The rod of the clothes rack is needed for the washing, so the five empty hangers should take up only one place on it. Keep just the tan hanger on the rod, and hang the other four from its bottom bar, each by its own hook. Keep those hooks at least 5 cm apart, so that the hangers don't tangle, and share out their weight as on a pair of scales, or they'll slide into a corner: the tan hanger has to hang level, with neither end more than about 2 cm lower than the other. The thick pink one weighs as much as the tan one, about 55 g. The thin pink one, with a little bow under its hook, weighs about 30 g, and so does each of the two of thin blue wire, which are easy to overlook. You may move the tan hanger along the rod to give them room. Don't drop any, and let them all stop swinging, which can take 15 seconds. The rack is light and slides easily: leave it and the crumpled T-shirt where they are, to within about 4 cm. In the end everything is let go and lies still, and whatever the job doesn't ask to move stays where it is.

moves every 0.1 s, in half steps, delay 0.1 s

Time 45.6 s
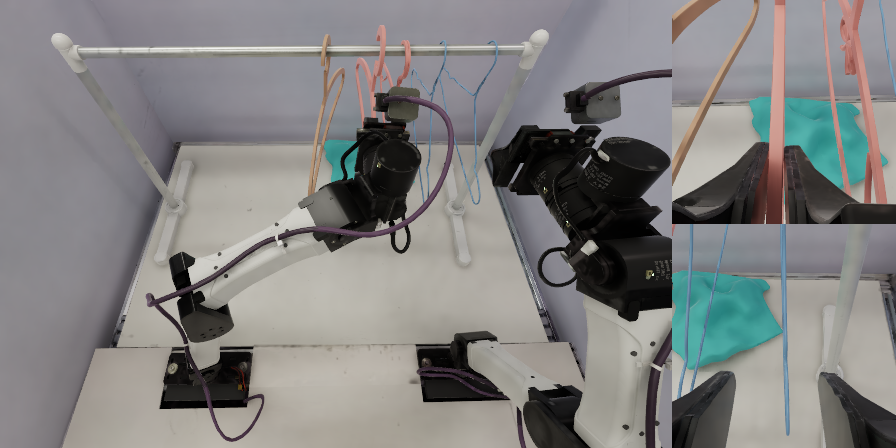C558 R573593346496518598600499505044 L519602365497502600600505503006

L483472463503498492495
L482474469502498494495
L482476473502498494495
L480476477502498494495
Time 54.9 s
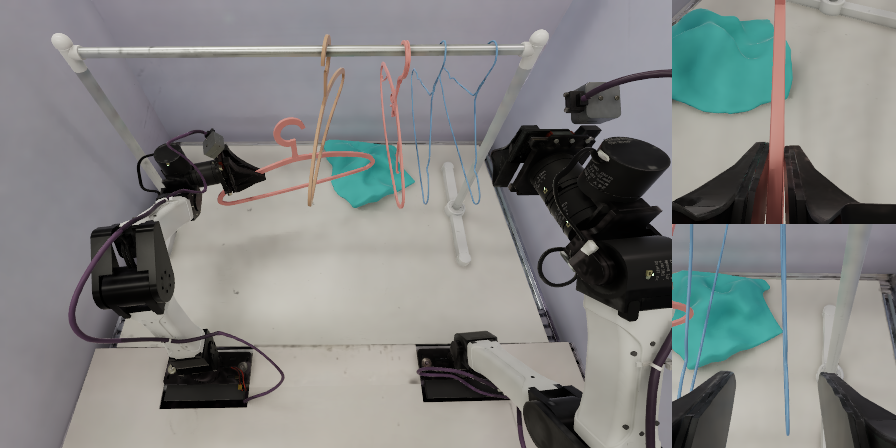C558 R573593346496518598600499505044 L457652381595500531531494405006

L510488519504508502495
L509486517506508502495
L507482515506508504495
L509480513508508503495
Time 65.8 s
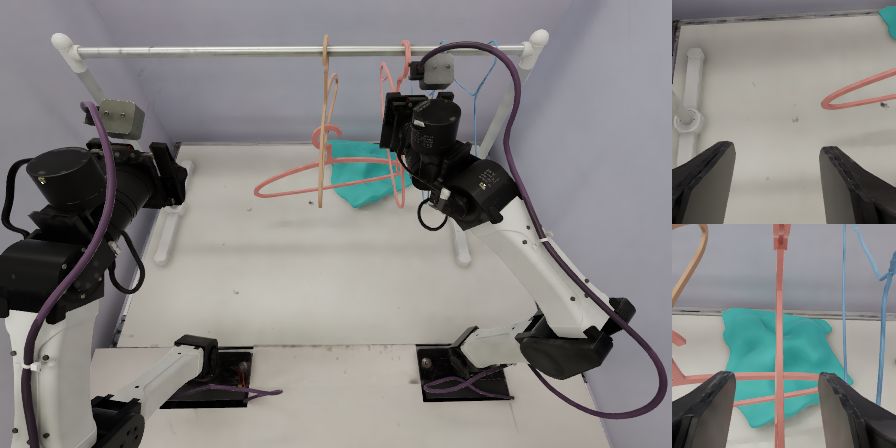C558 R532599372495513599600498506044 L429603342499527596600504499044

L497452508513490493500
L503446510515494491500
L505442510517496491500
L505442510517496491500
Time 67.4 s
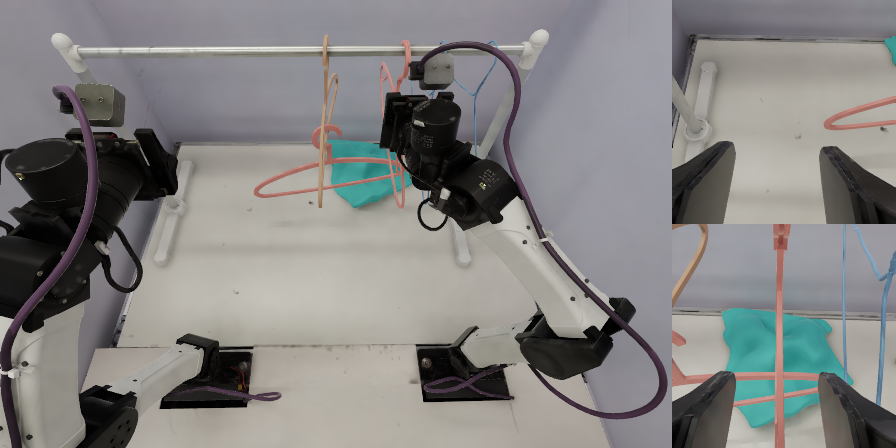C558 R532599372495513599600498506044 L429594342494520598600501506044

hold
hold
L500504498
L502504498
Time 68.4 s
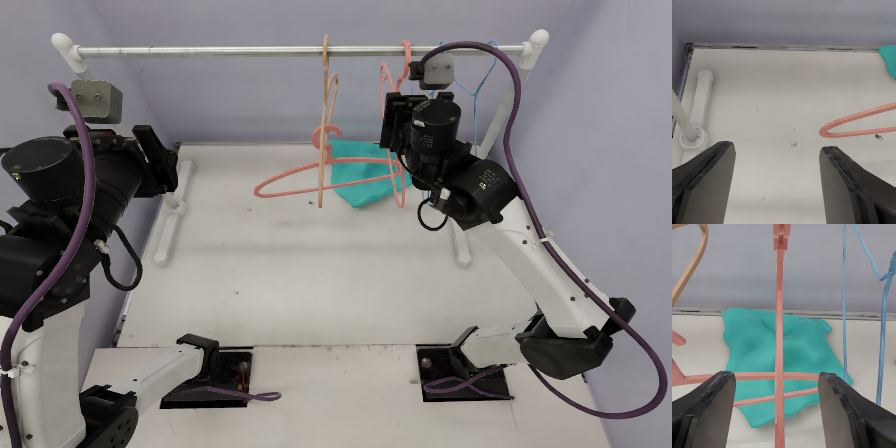C558 R532599372495513599600498506044 L429593342495519598600500505044

R497506514502498502500 L498504498
R492510527504498504500 L498504498
R493524541 L498504498
R494538549 L500504498
R500550554500502498500
R500556554498504496500
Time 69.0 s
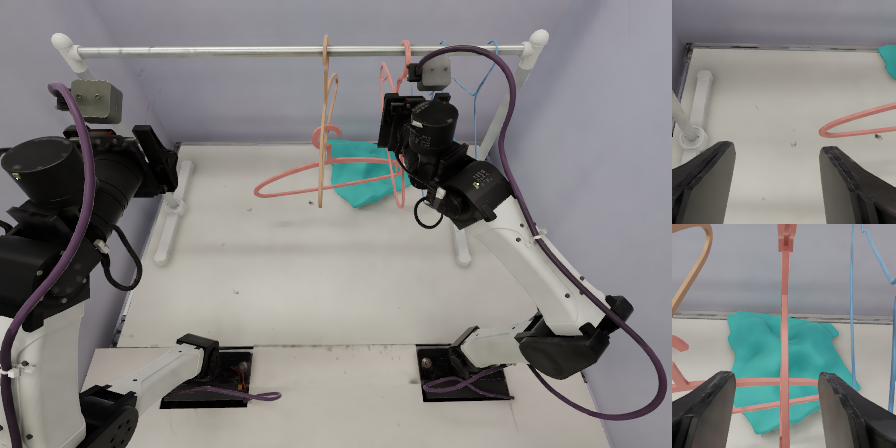C558 R531602375493512599600500507044 L429593342495519598600500505044

R499542542498502496490
R498530530498502496490
R500516520500502498492
R501510516
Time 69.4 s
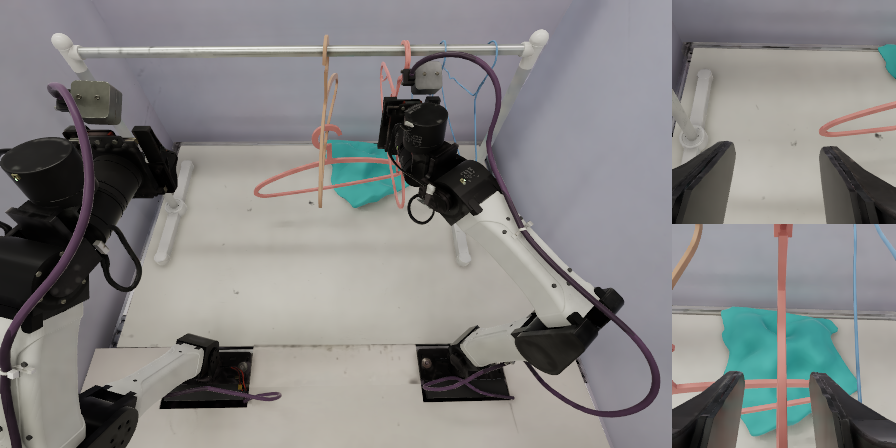C558 R531607379494514599600499506034 L429593342495519598600500505044

R501510516
R501512516
R501512514500502498490
R503512512500502498490
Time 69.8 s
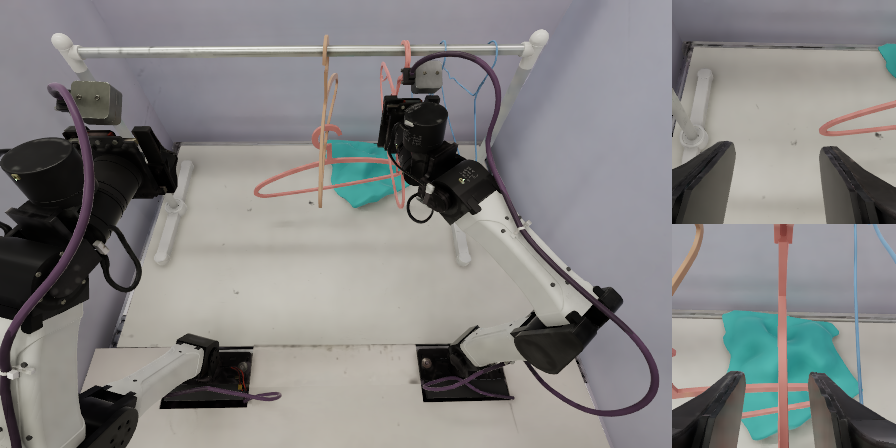C558 R531606380494513599600500506032 L429593342495519598600500505044

R502508506500500498493
hold
hold
hold
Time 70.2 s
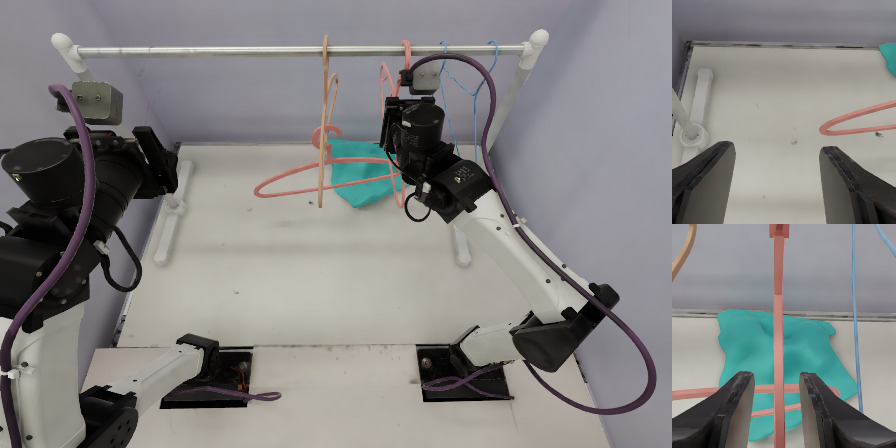C558 R531608381495513599600499505024 L429593342495519598600500505044

R502502496498500498476
R504506496496500496476
R502492496498502498486
R500480498500504500500
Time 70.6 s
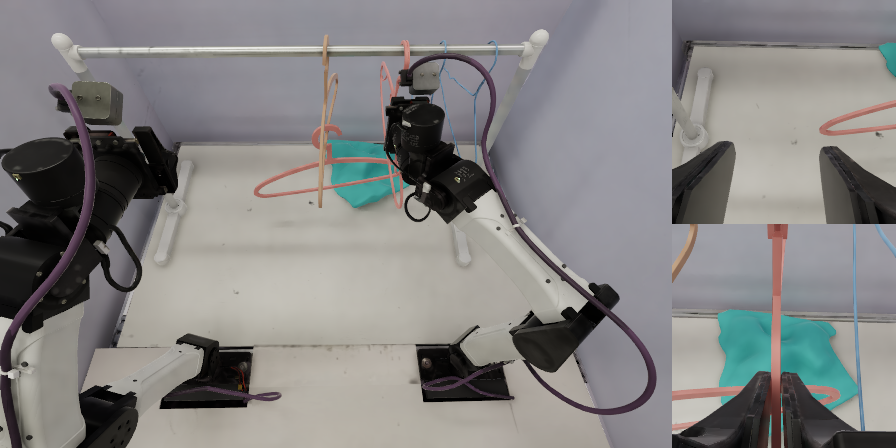C558 R531608381495513599600498505005 L429593342495519598600500505044

R492476497
R484472497500506500500
R473478494500508500496
R459484491500508500496
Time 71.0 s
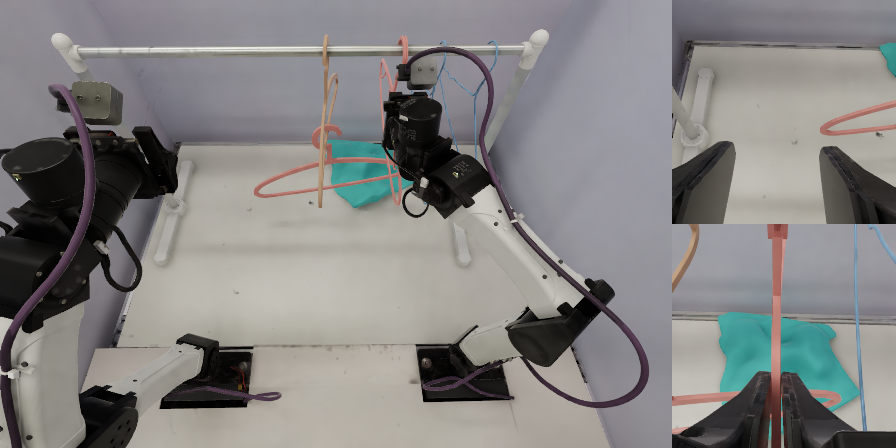C558 R529606382496513599600498505005 L429593342495519598600500505044

R451492490500508502496
R453492490500508502496
R467490491500508504496
R475482492502508506496
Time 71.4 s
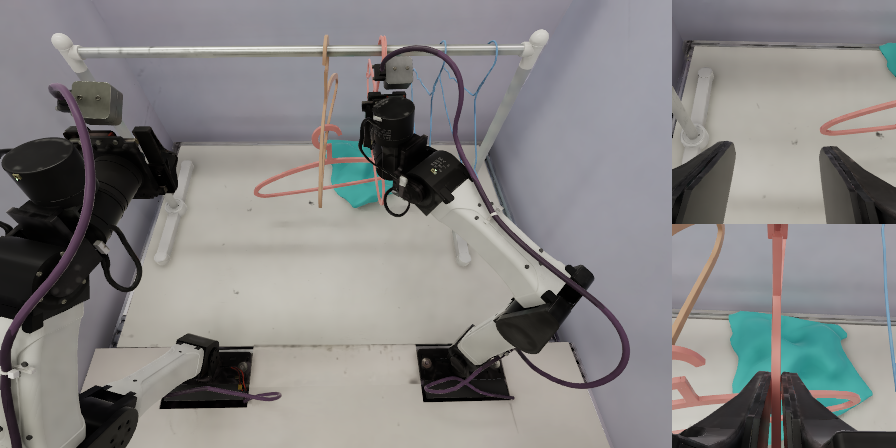C558 R520607382496514599600496505005 L429593342495519598600500505044

R483480491503508508496
R483480491505506508496
R487482491503506508496
R491490491502504506496
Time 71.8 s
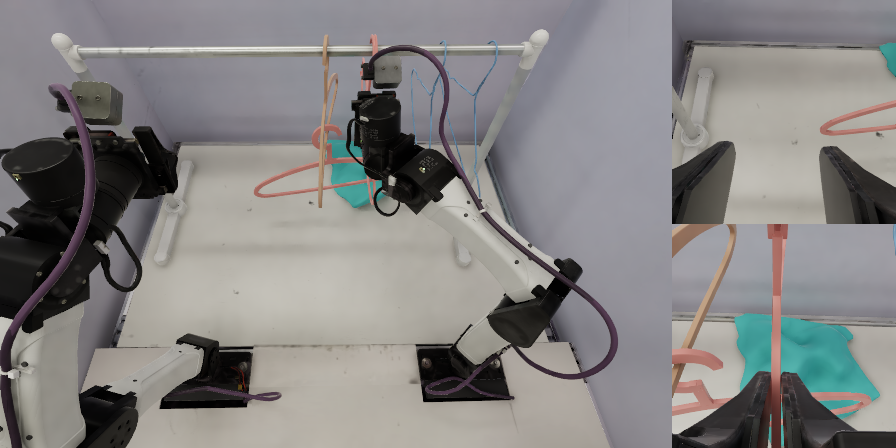C558 R517607382497513599600496504005 L429593342495519598600500505044

R495494492502506506496
R497500492500504506496
R495504492500504504496
R495506492500504504496
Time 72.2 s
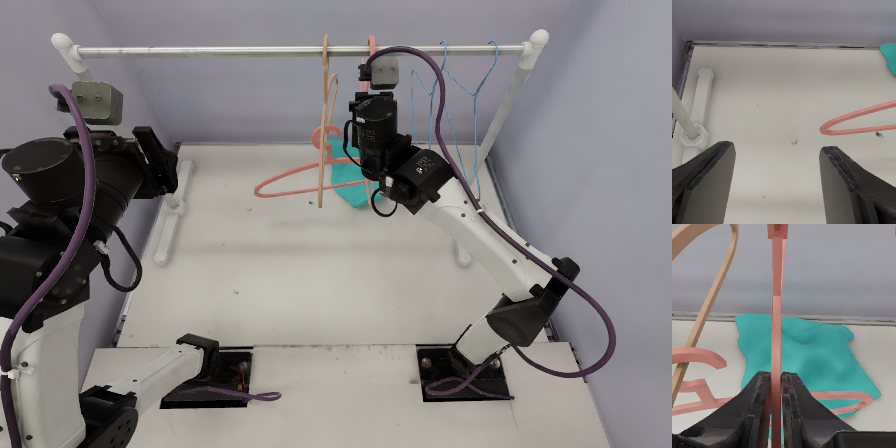C558 R516607382497513599600496504005 L429593342495519598600500505044

R495506492500504506496
R497500492500504506496
R497496492502504506496
R499496492500504506496
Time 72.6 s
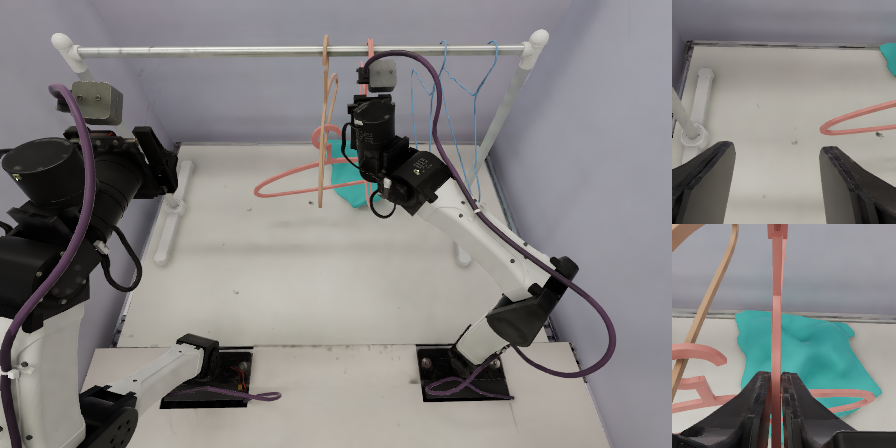C558 R516608382497514599600495504005 L429593342495519598600500505044

R499496492500504506496
R499496490500504506496
R499496492
R502496494
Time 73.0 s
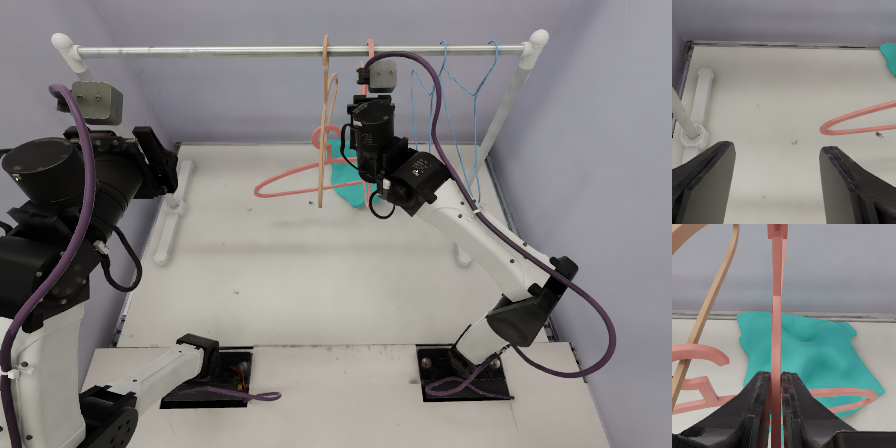C558 R515608382498513599600497503005 L429593342495519598600500505044

R504496496
R504496498
R502498498
R502498498
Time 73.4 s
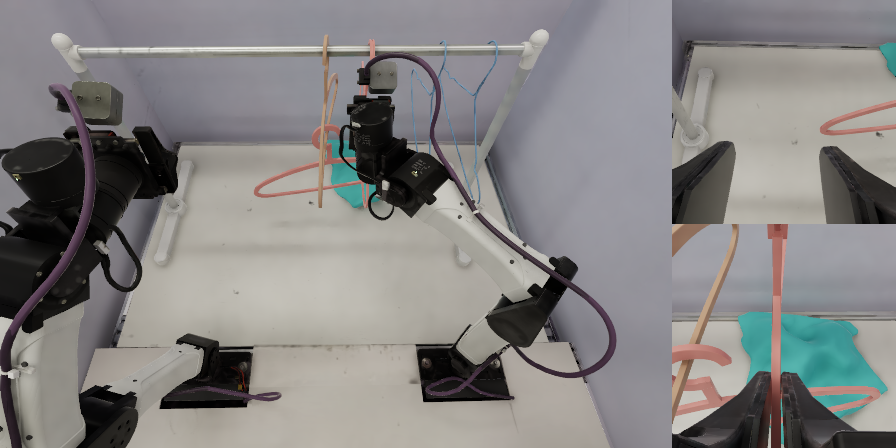C558 R515608381499513599600498501005 L429593342495519598600501505044

R502496498
hold
R502496498
R500496498
R500496498
R502496498
R502494498500498500514
R502494498500498500510 L500498500
R502494498500498500508
R500492498
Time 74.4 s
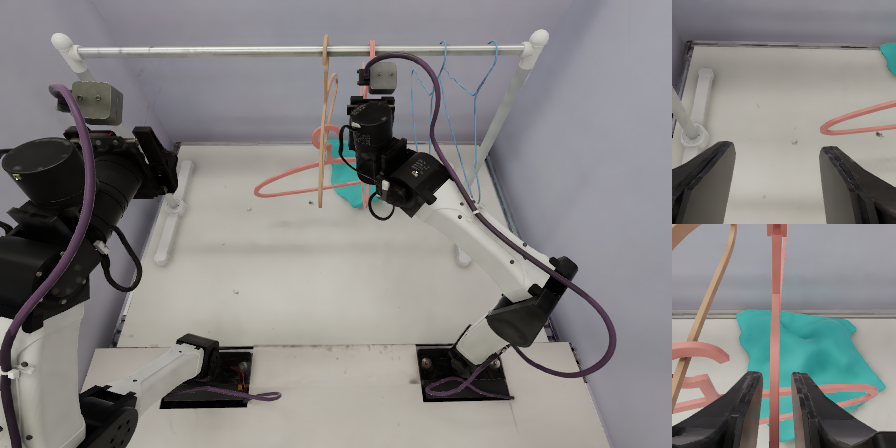C558 R516609381499514599600498501015 L429593342495519598600501505044

R504498498500500498530 L482496497502486500500
R506506496496500494530 L462492497504474500500
R507490489498502494521 L488488503506474498500
R507470483 L519486509510480495500
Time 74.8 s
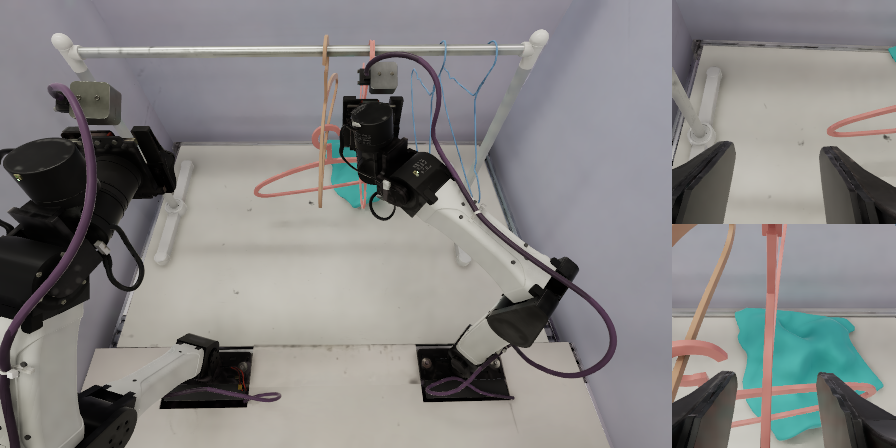C558 R516608381499515599600497501043 L427593342490519598599502510044

R504462478 L557486516510490493500
R504468476 L564484519511490493500
R502490478498504494500 L562486523509488491500
R503504486496506494500 L542486519509486491500
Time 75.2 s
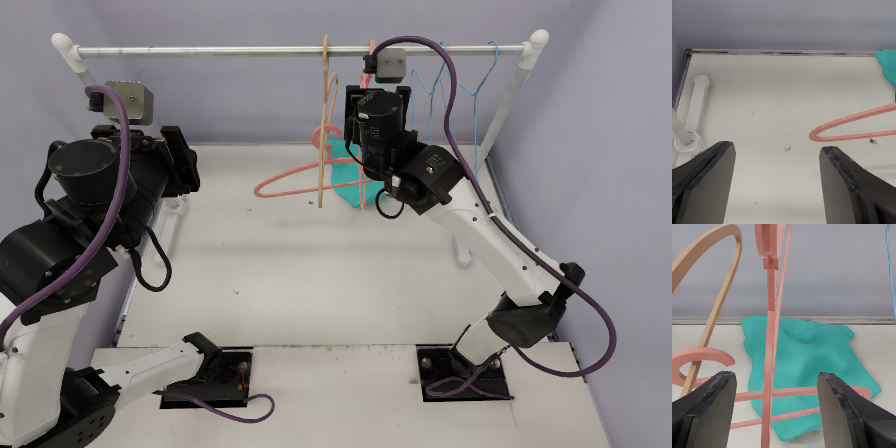C558 R516600377498513599600499502043 L439592343493517598600504507044

R501502484496504494500 L544486519509488489500
R500492480 L549480514511488489500
R498486474498502500500 L567480515511494489500
R497496482 L553482514509494489500
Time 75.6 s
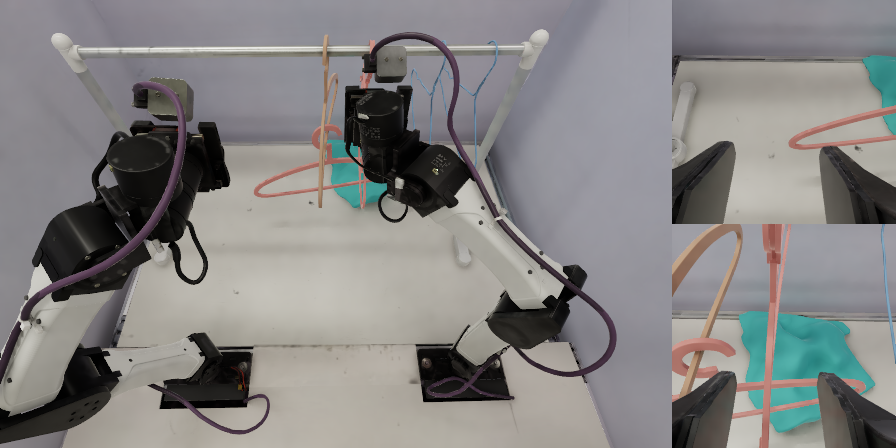C558 R516597373497513599600497503043 L450593346493515599600505507044

R505504484498502498500 L551480516509492489500
R515504483498500496500 L551474514509492487500
R520498476 L569472513511494485500
R519502480 L551478512509494487500
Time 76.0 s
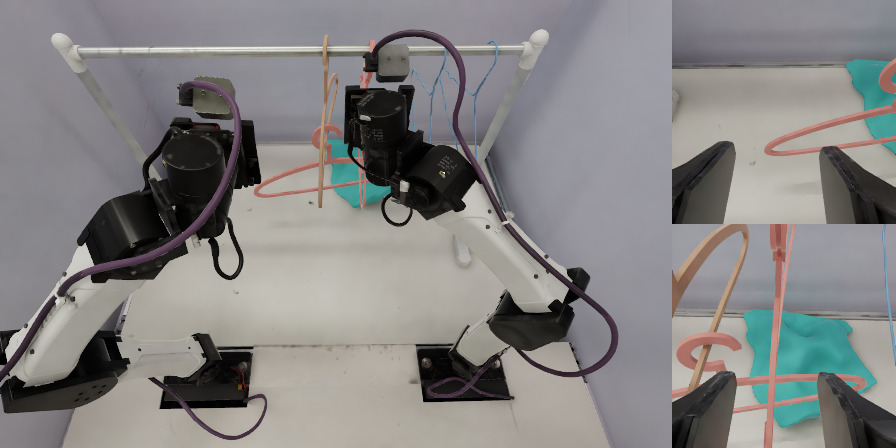C558 R517595370496513599600498504043 L461592348494513599600505506044

R532510479496500496500 L551484514507494489500
R548524478491498493500 L553480514507494489500
R560530475489498491500 L567476513509496487500
R572524472491496493500 L581482516509496489500
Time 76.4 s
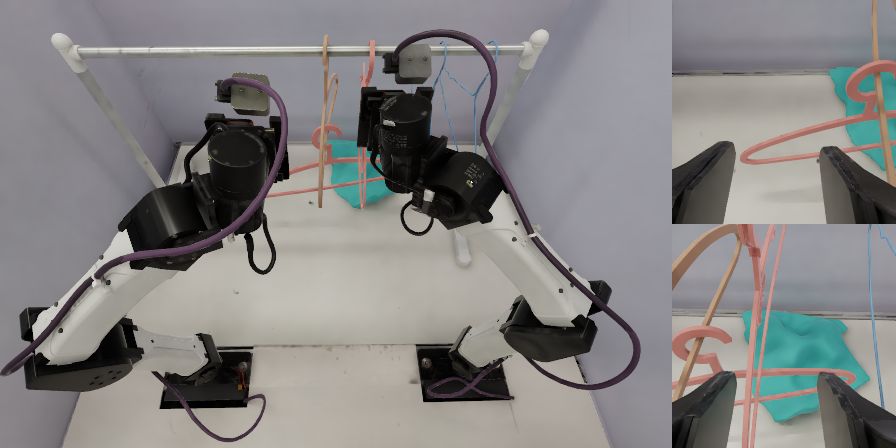C558 R522592365495513599600499505043 L472592350494511599600505505044

R576522474492496495500 L582488520507496491500
R570526476491496493500 L578484520507496491500
R562530477489494493500 L576480520509496489500
R557536480487490491500 L576480518509496489500
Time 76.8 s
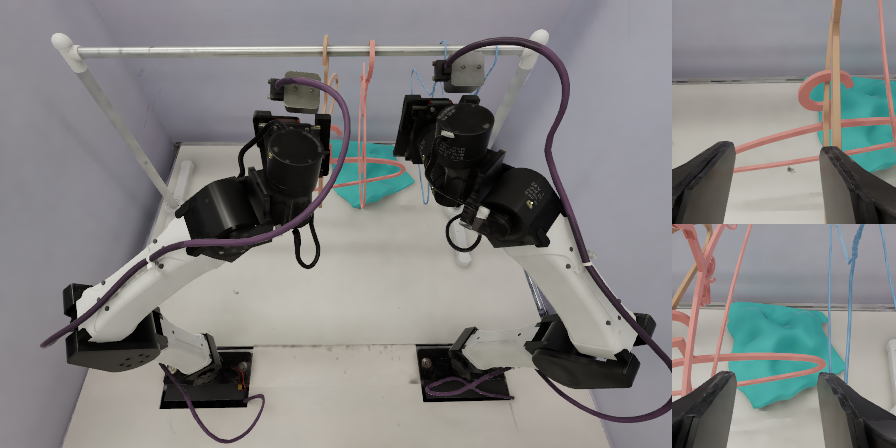C558 R537590359495513599600501505043 L487592353495509599600505504044

R555538480487490489500 L576482518509496489500
R553538480487488489500 L580486522511498489500
R548534476487484489500 L580490524511498489500
R546534478487482489500 L580490524511500489500
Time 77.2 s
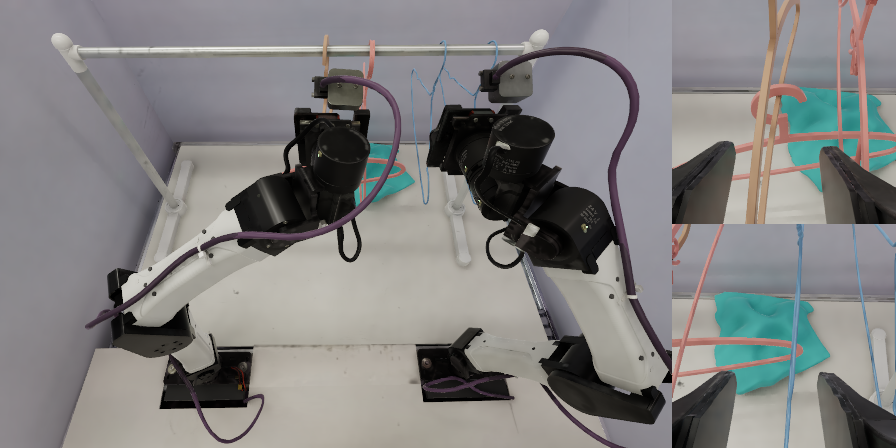C558 R549590353493514599600502507043 L501592357496506600600502504044

R551532480489486489500 L572502528511500489500
R549532484489488491500 L562516529509500491500
R543532491489490491500 L549526530508500495500
R528530500489490493500 L538524525506500498500
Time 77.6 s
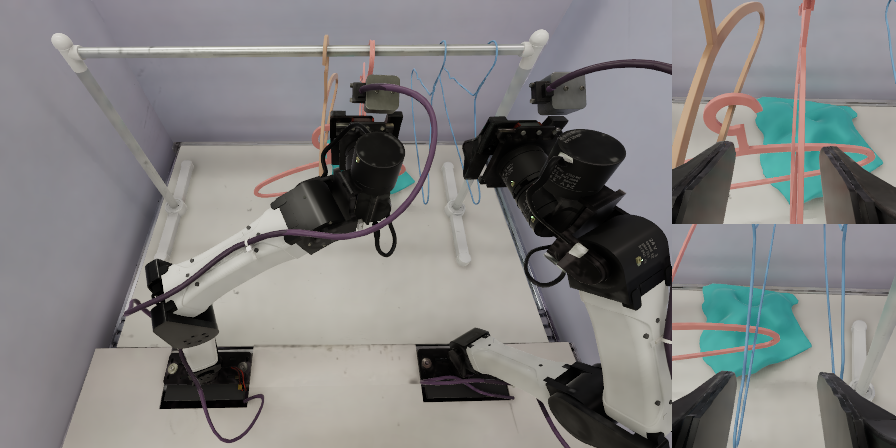C558 R562589347492514599600501508043 L513595361497502600600499503044

R519532509489492493500 L528526524
R513532515489494493500 L518526521500500502500
R513530517491498493500 L510524519
R512528519492500495500 L507524517
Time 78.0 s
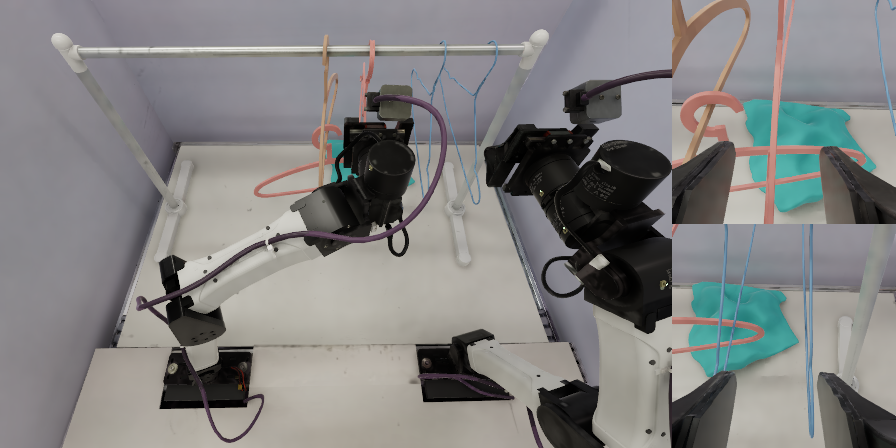C558 R568589343493514599600501507043 L517599363497500600600499503044

R510526521492500495500 L505524518498500504500
R512524521492500495500 L505524518
R514522521492502495500 L505522518
R514520519494502496500 L505522518
